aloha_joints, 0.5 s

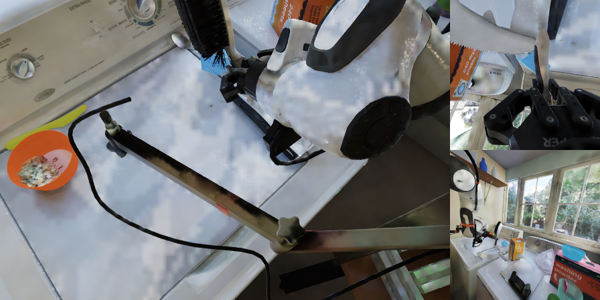R joints -10 27 66 -135 -114 122 117, 429 -435 111, 12 -82 -56, 94 28 -21, 23. Camera 566 -62 533, -13 -44 -89, -96 28 0
[-0.176, 0.464, 1.154, -2.362, -1.997, 2.133, 2.035, 0.28]

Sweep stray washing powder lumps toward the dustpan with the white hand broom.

[-0.170, 0.470, 1.150, -2.354, -1.992, 2.130, 2.029, 0.00]
